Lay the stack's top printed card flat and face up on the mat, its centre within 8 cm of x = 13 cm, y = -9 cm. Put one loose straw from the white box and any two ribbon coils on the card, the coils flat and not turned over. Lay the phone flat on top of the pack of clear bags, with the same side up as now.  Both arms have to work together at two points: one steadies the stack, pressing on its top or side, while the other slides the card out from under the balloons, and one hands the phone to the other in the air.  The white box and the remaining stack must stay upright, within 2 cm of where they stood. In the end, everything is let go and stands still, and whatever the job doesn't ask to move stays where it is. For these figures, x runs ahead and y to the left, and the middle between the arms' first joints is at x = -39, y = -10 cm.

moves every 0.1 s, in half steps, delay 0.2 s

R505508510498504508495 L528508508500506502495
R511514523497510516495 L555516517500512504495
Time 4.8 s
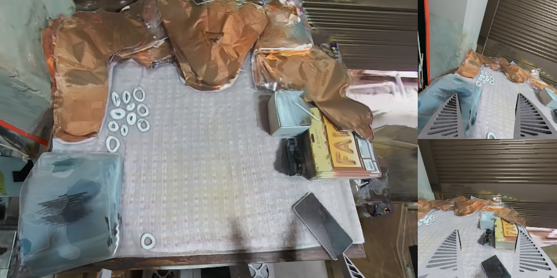C571 R577595237494533594600501506119e569560071 L452603225497538593593467517118e475558063

R514516529497512520491 L565520520500516506490e430520504
R514516529495512522494 L567518522502516506493e423524508
R516518529495512522491e496552542 L573518522502518506490
R514514531497512522494e502548540 L569518522502516506494
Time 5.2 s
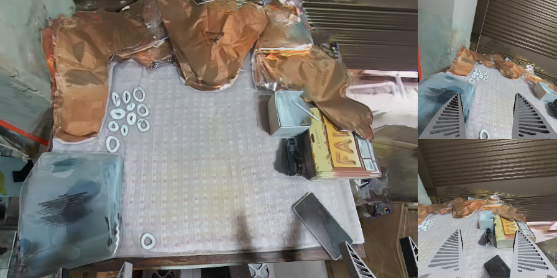C571 R579598241496536593599513499107e565567076 L464607228504538593595470508107e467562065

R512518531497510520492 L567518522502516506491
R514518531495512520494 L567518522500516506494
R516518529495512520491 L567518522500516506490
R514514529497512520494e502540544 L565520522500516506493
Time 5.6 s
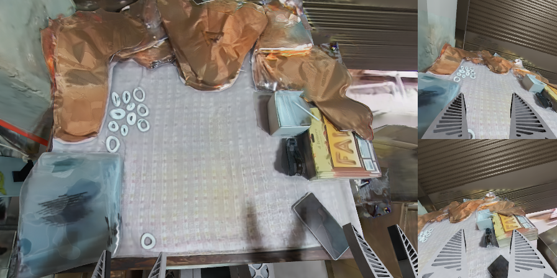C571 R582601246498538593596526491096e563575084 L476610232512537592596473498096e461567068

R512516529497512522492e510536541 L565522522502516506490
R512518529495510520494 L567520522502516506494
R512518531495510520491 L567518522502516506491
R512516531497510520494e497532550 L565520522500514506494
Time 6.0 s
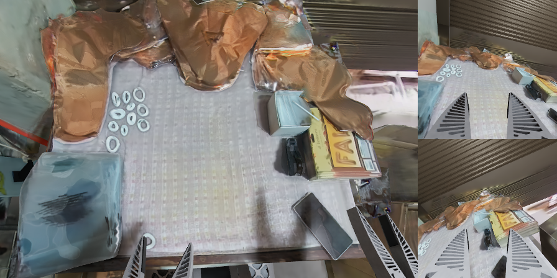C571 R585605252500541591589541481082e561583094 L492614236522538590596477486082e456576076

R512516531497512522491e508528544 L565520522500514506490
R514514531495512520494 L565520522500516506493
R512512531497510520492 L565520524502516506491
R510514531497510520494e502522544 L567518524502516506494
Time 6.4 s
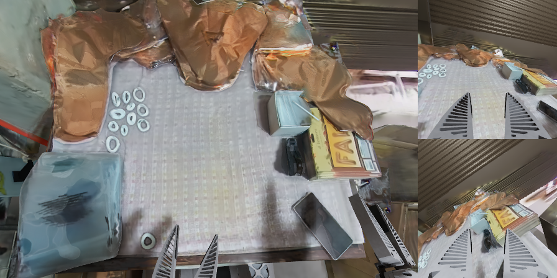C571 R588609256501544590582551474071e560588102 L504618240529539587595480477071e454582083

R512516531495512522491e512520539 L567518522502516506490
R518514531497512520494 L567518522500516506493
R516512533499512520492 L567520522500516506491
R514512531497512520494 L565518524502516506494
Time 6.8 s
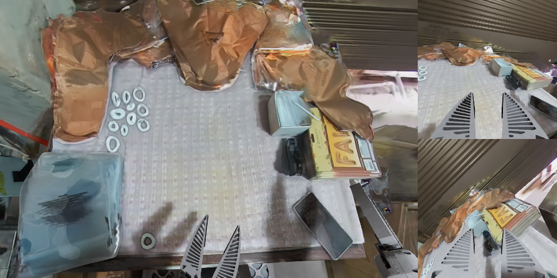C571 R590613263501548588570563465057e559593113 L519622244538540583592484465056e453590095

R512512531497512520491e518516533 L565518522502516506490
R508514531497510522494e533516524 L567520522502516506493
R514516531495510520491 L567520524502516506491
R518514531497512520494 L565518524500516506494
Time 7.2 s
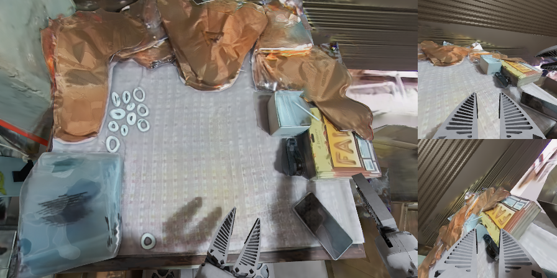C571 R592616267502550587558570459046e558595120 L531626248545541580589487456045e453594105

R514510533497512520491e516510529 L565518524500516506490
R514512531497512522494e527512524 L565516526502516504493
R516514531497512520491 L565516526502514504491
R516514531497512520495 L567514526502514506494
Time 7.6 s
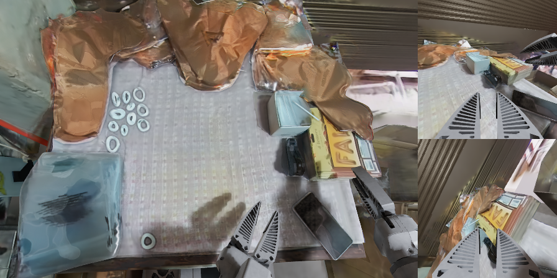C571 R595620273501553585544576452033e561597127 L545630251552543574584490446032e455598117

R514512531497512520492e516508531 L567514524502516506491
R514512531497512522494e525508525 L565516524502516506493
R514514529495512520491 L567516526502516506490
R514514531495512520494 L567516526502516504494
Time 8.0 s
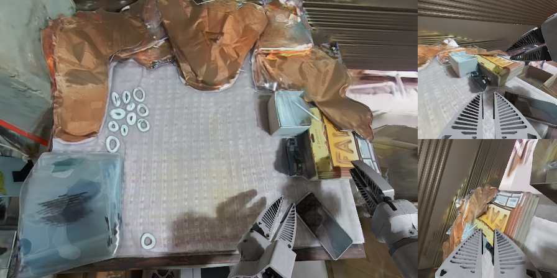C571 R598624278500556583528580447021e563599133 L558634255558544568578494438020e458600130

R511504521499508514500e517504515 L539508518500508502500
R509504519499506512500e526504507 L535504516502508502495
R509512517497506512500 L543508512500510504495
R507510518497506512500 L541508514502510504500
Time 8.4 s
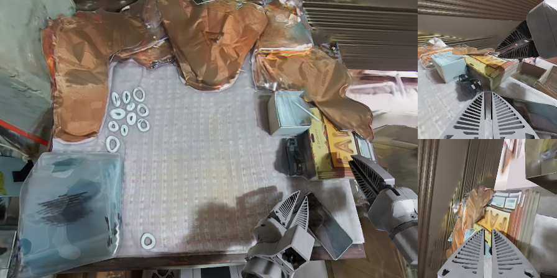C571 R600626283499558582515581443013e565600138 L569637259563546563572496431011e461600141

R505502512500504508500 L526502509
R505502510500504508488e520502501 L520502507500504500494
R505504510498506508488e524504499 L524502507500504500494
R506508506498504506500 L526502507500506502500
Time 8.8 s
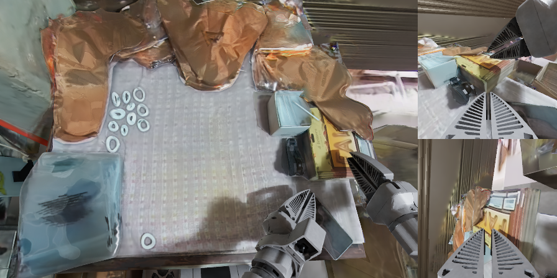C571 R601628286497558581508581442007e567600141 L575639261565547560569497428003e463600147

R504506504500502506500 L522502505
R504502506500502504500 L516502505
R506500508500504504500 L514502503500504500500
R504500506 L512500505
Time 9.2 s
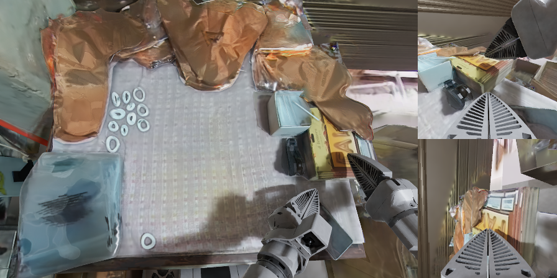C571 R602629286497559580504580441000e570600141 L579640262566548558567498426000e464599151

R504502506500502504500e518502499 L512500503
R504502506500502504500e522502497 L514500501500504500500
R502504502 L512500501
L508498500
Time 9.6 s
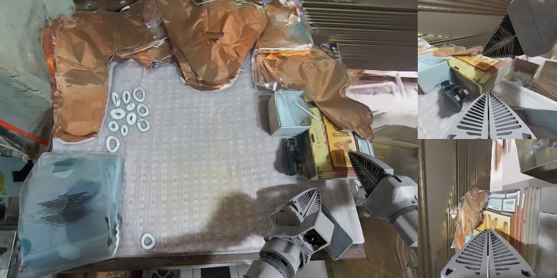C571 R603629288497559580501580441000e571600142 L581641263567548557565498424000e465599153

L506498498
L506498498
L506498498
L506498498
hold
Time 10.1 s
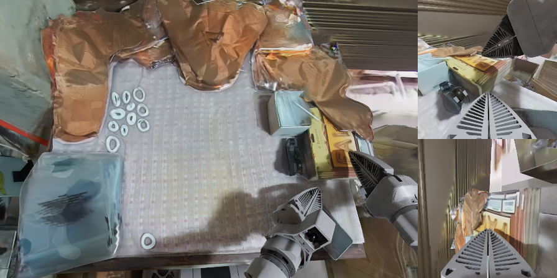C571 R603630288497559580501580441000e572601141 L581641263567548556565498424000e465598154

hold
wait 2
R499516516 L514512509
R500532534500500502500 L527526520
R504528534 L527526526
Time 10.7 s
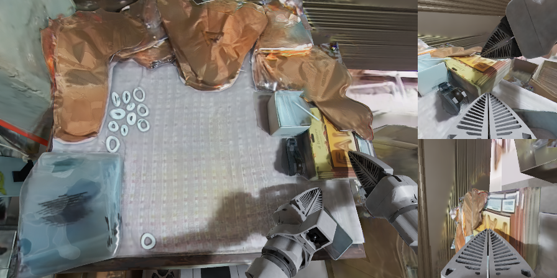C571 R602631288497559580500580441000e572601142 L582641263568548556565498424000e466598155

R505518524 L525520523
R505512514 L517514519
R506508508 L513510515
R506508502 L505504512
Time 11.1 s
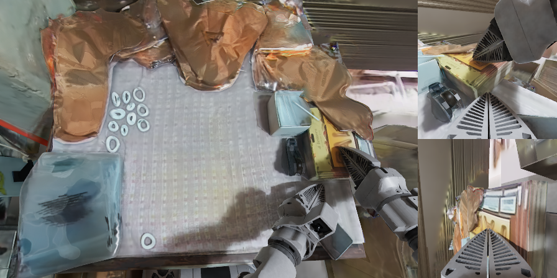C571 R602636293496559580499580440000e573600145 L588646267568548556564498423000e470597159

R504510498e515502491 L499500512
R504510492e515502487 L497500512
R507512486 L497500510
R506512468 L496500508
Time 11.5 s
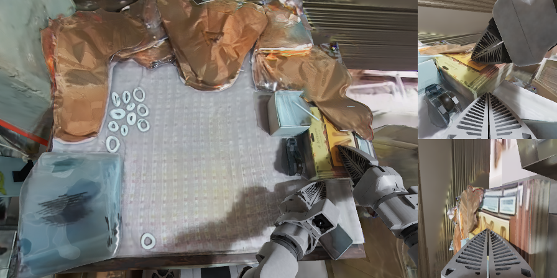C571 R602637294496558581500581441000e573601144 L589647268568548556564498423000e471596161

R507512454 L496498508e489496511
R507512442 L494498508e489496511
R505512438 L489502509
R504512436 L489502509
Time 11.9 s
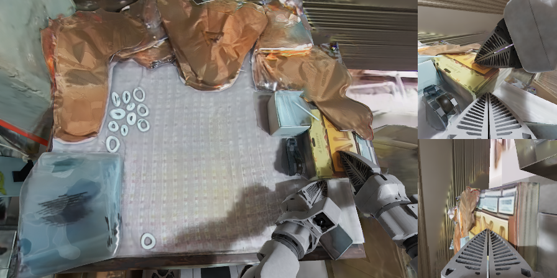C571 R602637289496558581499581442000e574601138 L590647269568548555564497423000e471595162

R504512434e507492438 L491502510
R504492434504500498514e506488422 L493502510
R508474434512502499507 L493502510
R504480458510502501500 L494500508
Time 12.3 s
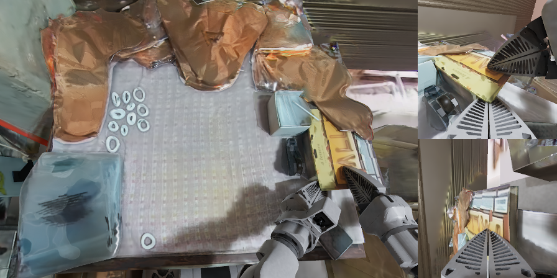C571 R602636278496557582500582443001e574599127 L590647269568548555564498423000e470595163

R502498458518500499500 L494500506
R501496452532498500505 L494500506
R505516438530500500511 L496500504
R503520444526500499510 L496500504
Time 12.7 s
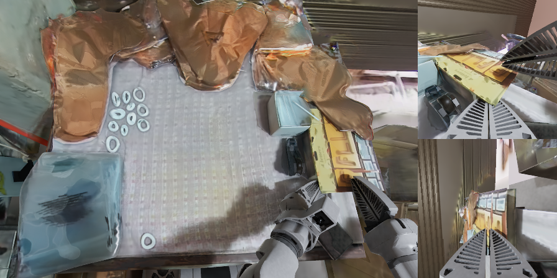C571 R603631270496544590499590456005e572596114 L590647269568548556564498423000e470595163

R501516454520500499505
R502514472508500498500 Le489498509
R499516480504498498518e513492481 Le491498510
R499512484506498496518e517492483
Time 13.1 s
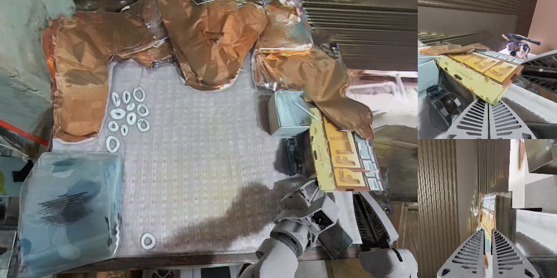C571 R603632261497527596498596473014e570591102 L589647270568548556565498424000e470595163

R503516482504500498510
R503514486
R501512488502500498500
R499508490504498498500
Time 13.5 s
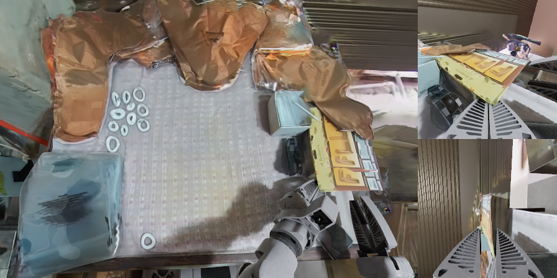C571 R603634258497523597498597477031e571589100 L589647270567548556565498424000e469595164

R497510490
R497510490502498498500
R496508492
R494506496
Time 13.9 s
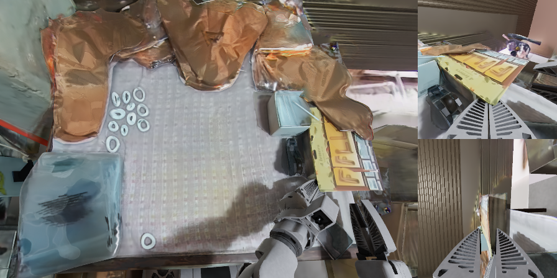C571 R604635256497521598498598479031e571589099 L589647270567548556565498424000e469595164

R492504500
R492502500
R494502500
R494502500
R496502500
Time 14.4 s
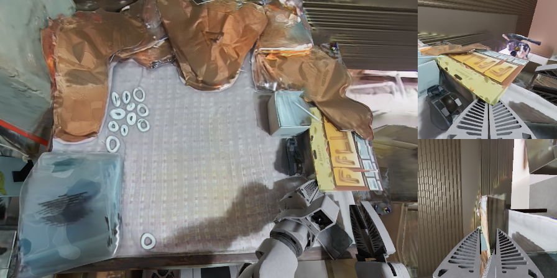C571 R604635256497520598498598480031e571589099 L589647270567548556565498424000e469595164

hold
hold
hold
hold
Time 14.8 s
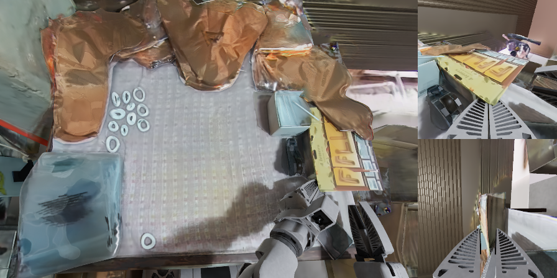C571 R603636255496521598499598479031e571590100 L589647270567548556565498424000e469595164

R496502530500502500500
R493504560500506498500
R495500560502506500500 L500500500
R503498548502504500494
R506502542500502500494 L500500502
R504500534500502500490
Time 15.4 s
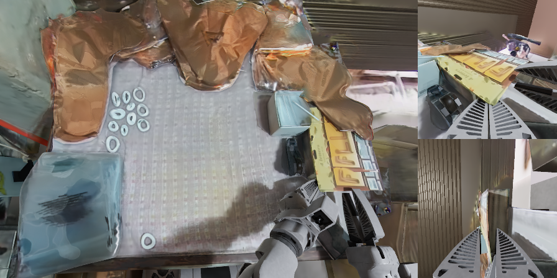C571 R601636264498520598499598480030e569592105 L589647270567548556565498424000e469595164

R505498524500502500494
R503500512500502500479e512504505
R504500504500500500482e512500499
R508500500 L500500502
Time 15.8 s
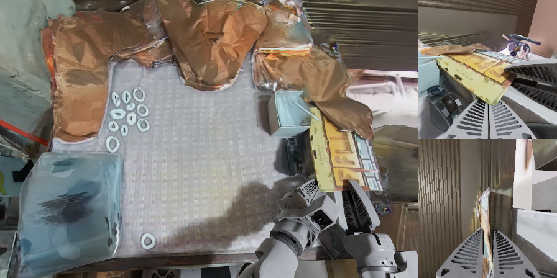C571 R601637270498520598499598480005e570594110 L589647270568548556565498424000e469595164

R506504498
R505502486 L500500504
R505500474 L500500504
R505496452 L500498504
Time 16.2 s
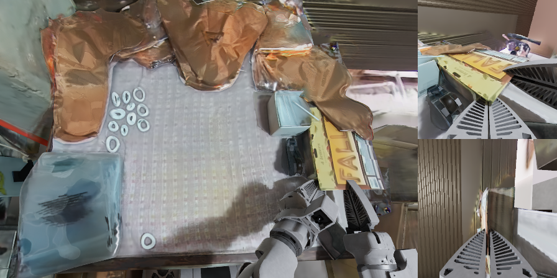C571 R601636270498520598499598480004e571594109 L589647270567548556565498424000e469595165

R504494436 L500496506
R502490430 L500496506
R502488430 L500496506
R501466446 L500496506
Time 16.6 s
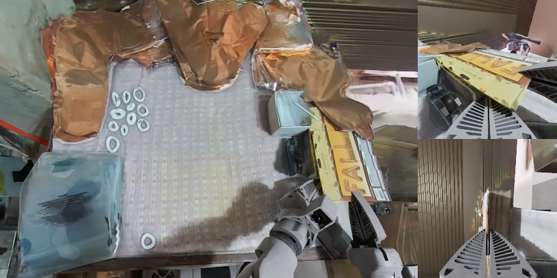C571 R602634261498519598499598481003e570590102 L589648270568548556564498424000e469595165

R502446462 L498496506
R497456480e508474462 L481478489
R491474489e511482475 L461462472
R492484494 L458470462
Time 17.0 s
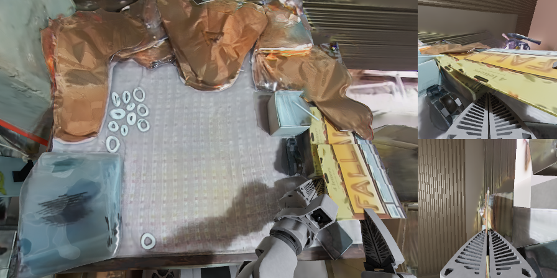C571 R602626252498520598499598480001e569585093 L588646271568548556565498424000e468595164

R494486498 L462484462e461510472
R494490500 L468488468e467506478
R494494500 L473492474
R496496500 L481494477
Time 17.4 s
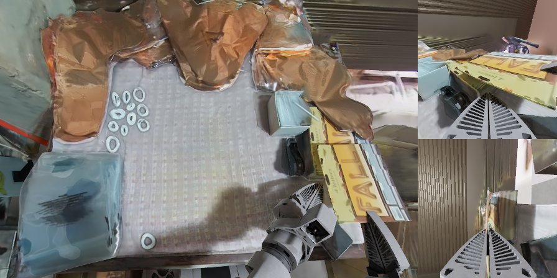C571 R600623251498520598499598480001e570582090 L581638265568547557565498424000e462597159

R498496500e511494491 L485496479
Re513494491 L489498481
R500498498 L489500485
R498496500 L491502487
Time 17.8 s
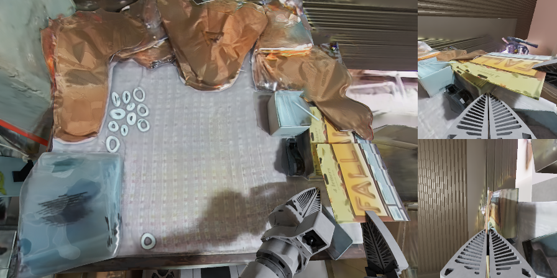C571 R599622251498520598499598480001e570582089 L577635262567547557565499424000e459598156

R500496500 L493502488
R500496500 L493502486
L493502488
R500498500 L495502488
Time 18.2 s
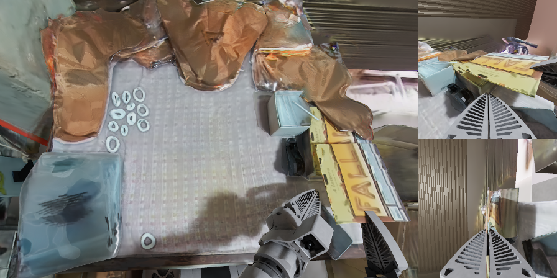C571 R598622251498520598499598480001e571581088 L576634261567547557565499424000e458598155

L497504490
L498506492
L498508494
L500508494
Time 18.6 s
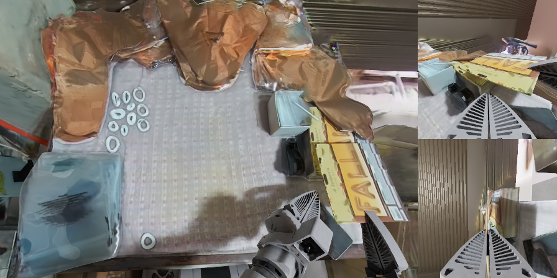C571 R598621251498520598499598480001e570581088 L575634260567547557565499424000e457598154

L500508494
L500506496
L500504496
hold
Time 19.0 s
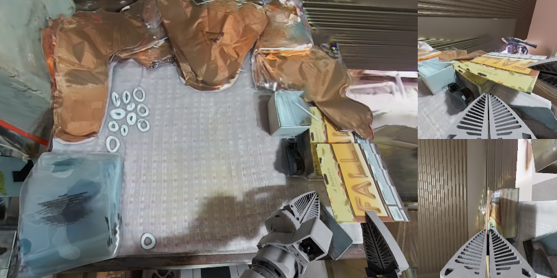C571 R598621251498520598499598480001e570581088 L575634260568548556565498424000e457598154

hold
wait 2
R470500500500494500507 L475500485500496502514
R442502501498488500500 L448500471498492502509
R430504500498486498500 L432504468498490504507
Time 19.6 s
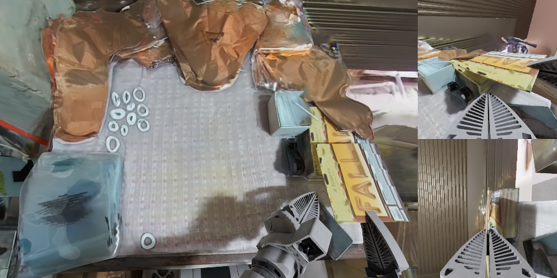C571 R597621251498520598498598480001e570581088 L575634259567548556565498424001e456598153

R426504500498484498500 L432506464496490504508
R426502500498482498500 L432506464496490504508
R426502498500482498500 L434504464498490504506
R426504498500484498500 L434504462498490504511
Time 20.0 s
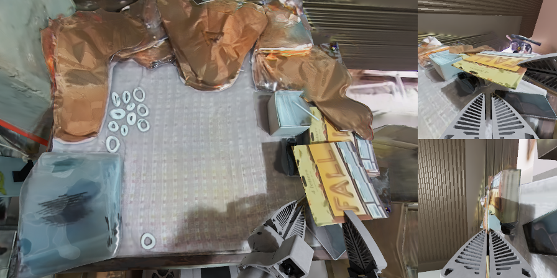C571 R582622251488522597500598478001e571580087 L561634251563551559570497429013e450599141

R426504500498484498500 L432504462496490504510
R426504500498484498500 L434506464496490504506
R426502502500482498500 L434504464496490502510
R426504504500482500500 L434504462496490502509
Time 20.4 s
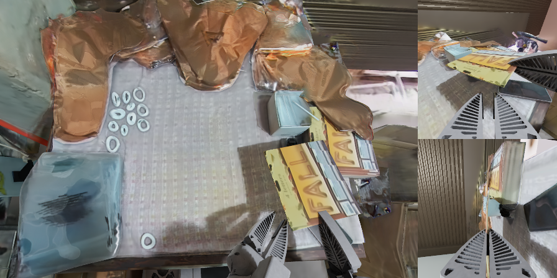C571 R570623251479523595503597477001e571580087 L549634245558553562574497433022e445598131

R426508502500482498500 L436504460496490504506
R428512502498484498500 L436504460496490504511
R430518504496486498500 L434504462496490502510
R430518504498486498500 L436504462496490502506
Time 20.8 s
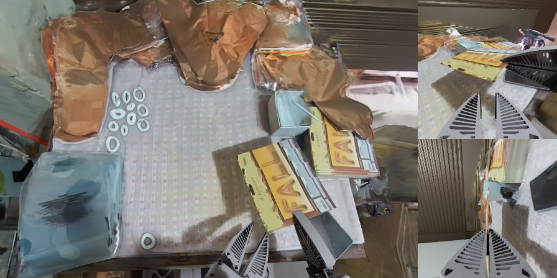C571 R555624251469523592505597477001e572582089 L536635238553555564579497438032e440595119

R432522504498488496500 L438502465496490502511
R434528504496490496500 L436500466496488502511
R438528507496490498500 L436500466496488502506
R441528509496490498500 L436500470496490502506
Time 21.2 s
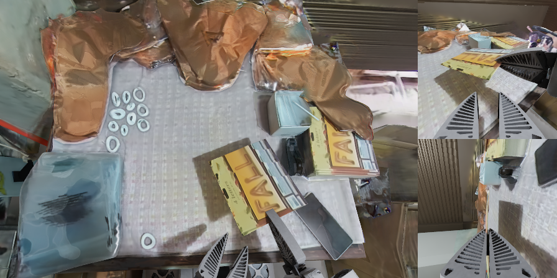C571 R541629251462526589508596475001e571584091 L523635231547558566583497444045e435590107

R439530509496490496500 L435500472498490504505
R440534507496490496500e478514527 L437498474498490502500
R442538507496490496500e480514527 L433498476496490502500
R454542505486492493500 L435498478496490502500
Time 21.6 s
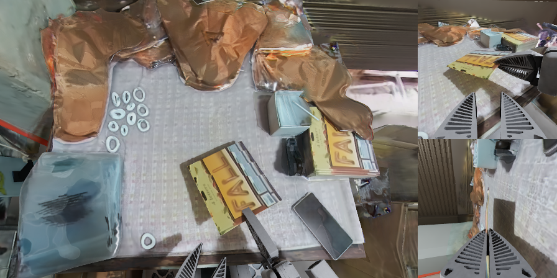C571 R529635252457530585512595472001e569586095 L509635226541561568587497451051e433583096

R468544504481496489500 L433498482496490502500
R478544503479498487500 L433498486496490502500
R488552501477500487507 L432496490496488502500
R498530502486500491518 L444496493496490502500
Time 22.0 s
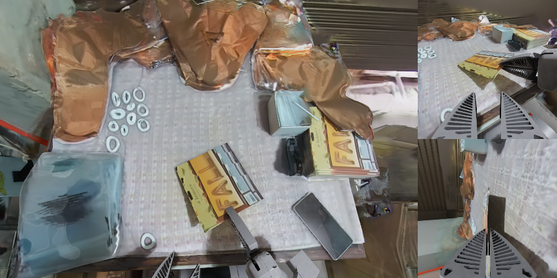C571 R520645252456543579518590461005e565588100 L492635222534564569591498458051e432576087

R504508500496500496516 L456498494496492500500
R511496489500500498512 L460498496498494500500
R515494475 L462498498498494502500
R528494458503492490500 L468498498498494502500
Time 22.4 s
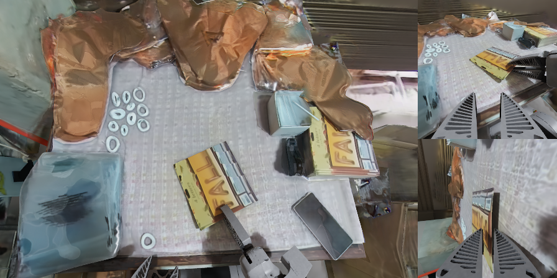C571 R520648251458549576521587456022e564588100 L482635221529566569593498463051e432573083

R535490448507486482500 L468498498498494500500
R536474456511478477508 L470498500498494500500
R542462468512474471508 L474500499500494500500
R545460476514472469510 L478502503
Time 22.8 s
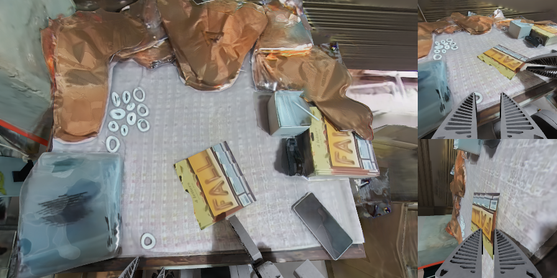C571 R527645244457550575533586461026e571586095 L475635220526567569594498467051e433572081

R545466476512472471507 L482508503500496500500
R547478479512472473512 L486510505
R551490483512472471509 L487510509
R553498483512472471513 L487506509
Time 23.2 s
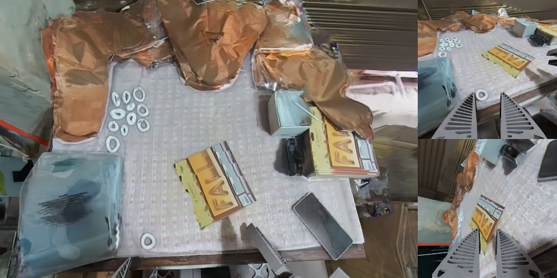C571 R536638241455552572553581475036e585585094 L472636220524568570595498469051e434571080

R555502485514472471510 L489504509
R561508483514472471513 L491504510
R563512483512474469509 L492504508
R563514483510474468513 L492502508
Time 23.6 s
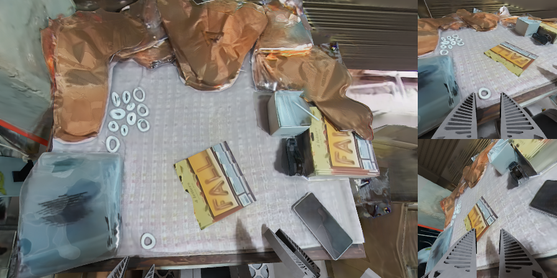C571 R550636239453554569573568496054e602582096 L470639221524568570595498470051e434572081

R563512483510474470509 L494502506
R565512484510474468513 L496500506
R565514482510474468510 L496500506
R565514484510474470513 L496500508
